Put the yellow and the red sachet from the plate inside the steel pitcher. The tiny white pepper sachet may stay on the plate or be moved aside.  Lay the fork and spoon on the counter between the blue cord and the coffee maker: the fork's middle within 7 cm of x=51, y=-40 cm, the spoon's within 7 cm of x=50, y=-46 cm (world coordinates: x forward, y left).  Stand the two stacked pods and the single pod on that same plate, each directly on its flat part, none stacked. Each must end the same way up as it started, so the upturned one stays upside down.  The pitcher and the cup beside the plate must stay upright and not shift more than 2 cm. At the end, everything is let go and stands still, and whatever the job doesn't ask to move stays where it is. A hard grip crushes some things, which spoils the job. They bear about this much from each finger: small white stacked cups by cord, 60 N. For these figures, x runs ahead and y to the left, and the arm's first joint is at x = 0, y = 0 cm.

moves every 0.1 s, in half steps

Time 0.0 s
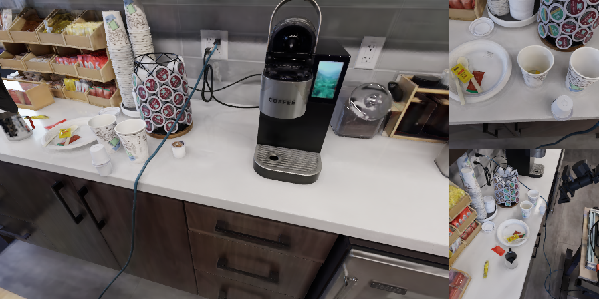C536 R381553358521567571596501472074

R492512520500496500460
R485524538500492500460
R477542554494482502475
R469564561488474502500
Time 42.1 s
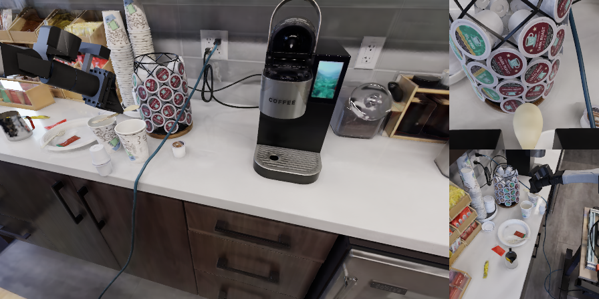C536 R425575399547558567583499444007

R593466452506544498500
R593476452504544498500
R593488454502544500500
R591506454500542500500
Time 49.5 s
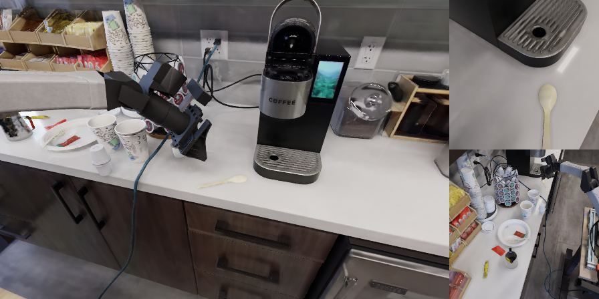C536 R484591368567569527538499408050

R424398523504480500500
R422402525504480500500
R422404525504478500500
R419406527504478500500
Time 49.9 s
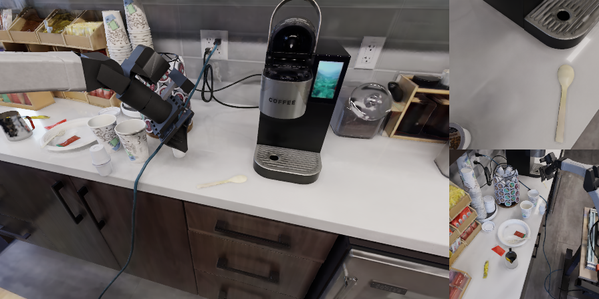C536 R471586371558575531547500412050

R420408525504478500500
R418414524502478500500
R418416524502478500500
R418422524502476500500
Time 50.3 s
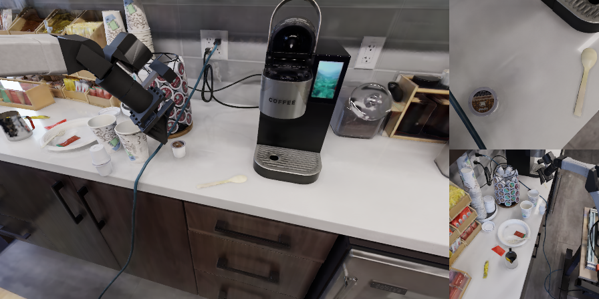C536 R457582374549580534557500418050

R418424522502476500500
R418428522502476500500
R416430522502476502500
R416432522500478502500
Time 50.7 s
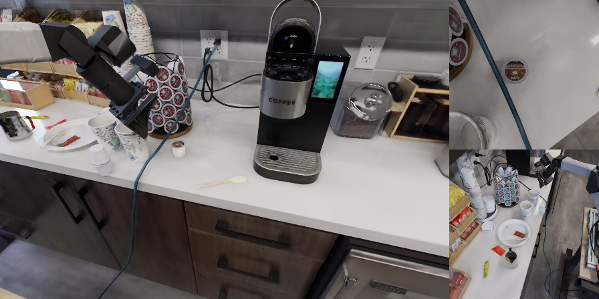C536 R442580376538586534567500426050

R418432524502478500500
R421428531504478496500
R425422533508478496500
R423420533508478496500
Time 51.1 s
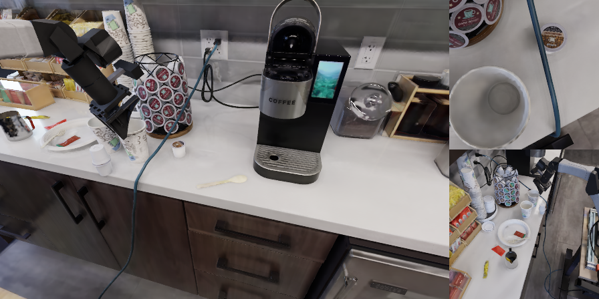C536 R427582378527592530575500434050

R427418535510480494500
R427422537510480494500
R425428535510480494500
R425434537510482494500
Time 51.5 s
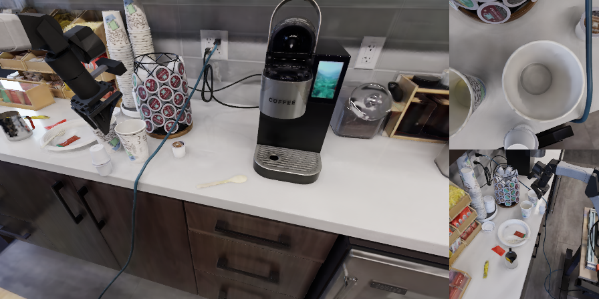C536 R413581381520594528582499443050

R425440535508484496500
R427444537508484496500
R429454541510486496500
R427470541506488498500
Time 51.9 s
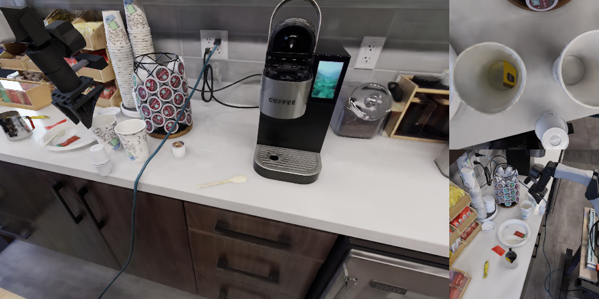C536 R400578384515595527588499453050

R425482537504490500500
R427490541506494498500
R429498541506498498500
R431504543506502498500
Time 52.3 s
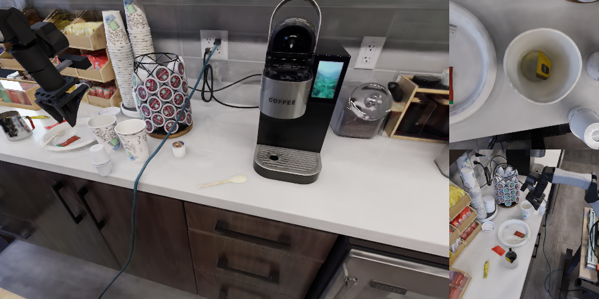C536 R386580388511596526591500460050

R433514543506506496500
R437520547506508496500
R439524545506508494500
R447534547506508496500
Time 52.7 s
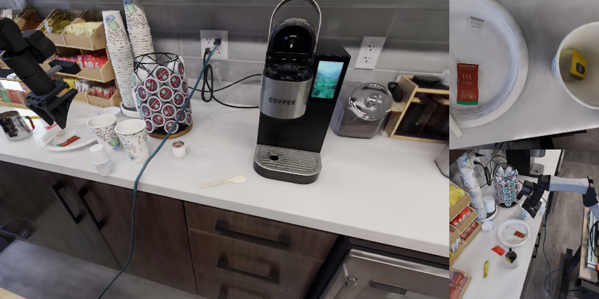C536 R374585394511596526592501461050

R457536547506508496500
R475524536504508496500
R487520536506508494500
R495510542510508494500
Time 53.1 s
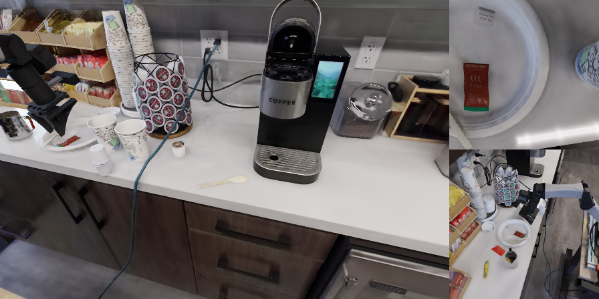C536 R368594397511597523592499460050

R495504546512508494500
R495500546512506494500
R495490540514504494500
R499484538514504494500
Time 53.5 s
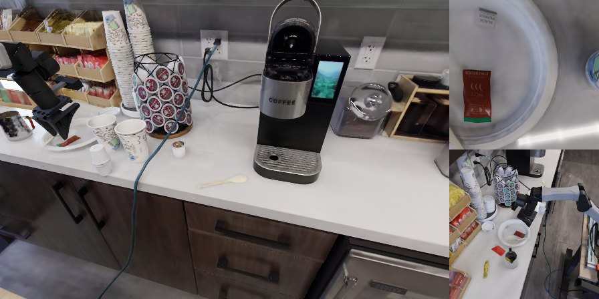C536 R367598400511597523591499459050

R501482536514504494500
R503486538514504494500
R503490536512504496500
R501490538512504496500
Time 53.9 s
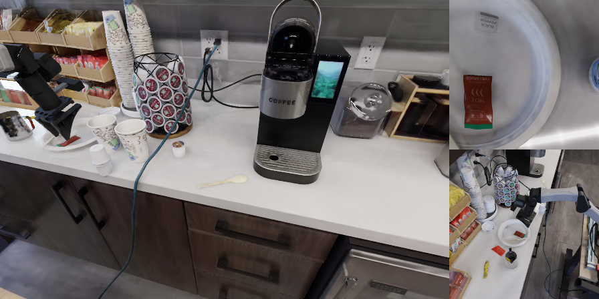C536 R367600402512597523591499459050

R501488538512504496500
R501482532512504496500
R502478526512504496500
R502474524512504496500
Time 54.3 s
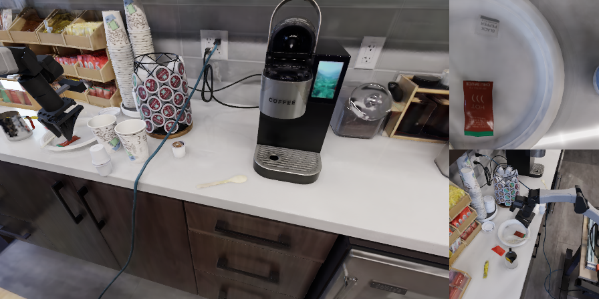C536 R367601403512597523591499458050

R502474524512504496500
R502474522512504496500
R502474524512502496500
R502476520510502496500
R500480516508502496500
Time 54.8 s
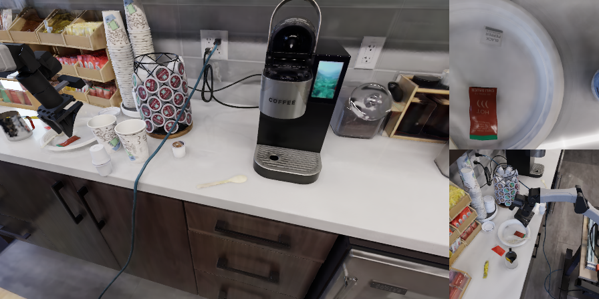C536 R368599405513595527591500458050

R500492508
hold
hold
hold
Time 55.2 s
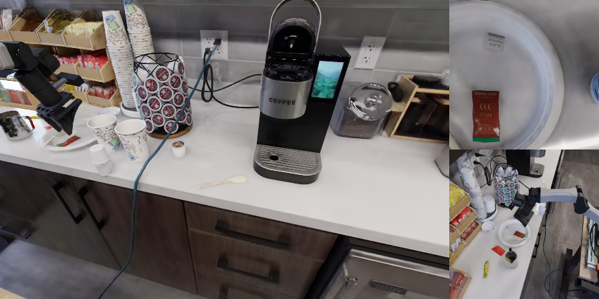C536 R368598406514595528590499457050

R500504498
hold
R500504498
R500504498
hold
R500504498
hold
R494508518506500498500
R485514536512500496500
R477518550520502492500
R471518555524502490500
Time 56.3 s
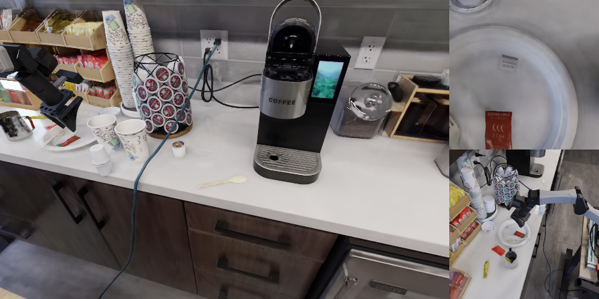C536 R366599415517590540590502457050

R471518549522504488500
R475516544520506488500
R483514536512506490500
R490522524502504494500
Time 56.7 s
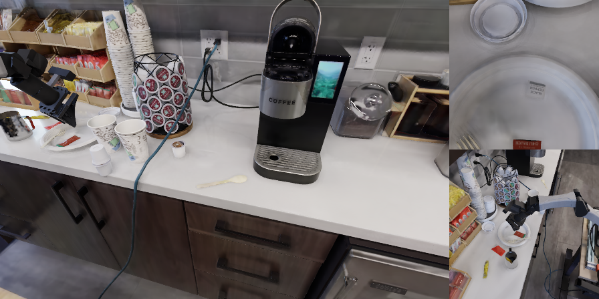C536 R360600424521583551590503457050

R498534514496504496500
R500532508
R500524502498502498500
R500520500498502500500
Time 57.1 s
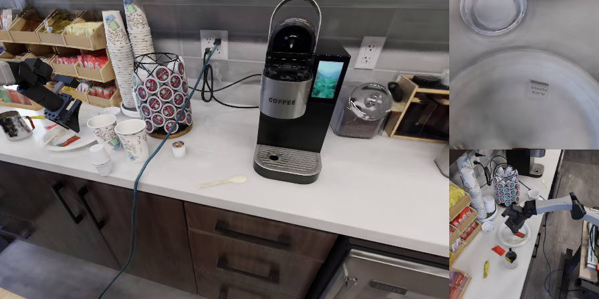C536 R360606425523584549590501456050

R498524498496500500500
R498530494494500500500
R498528494494500500500
R498522494
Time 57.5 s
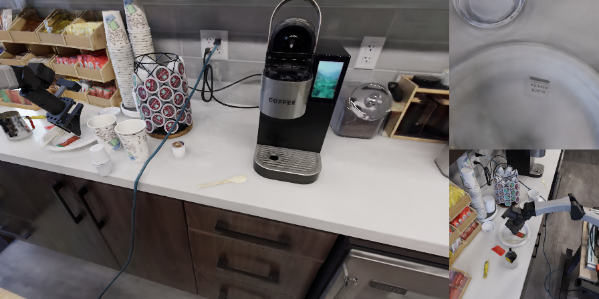C536 R360610425523585547590500456050

R498518496496500500500
R498516494
R498520490494500500500
R498518492494500500500
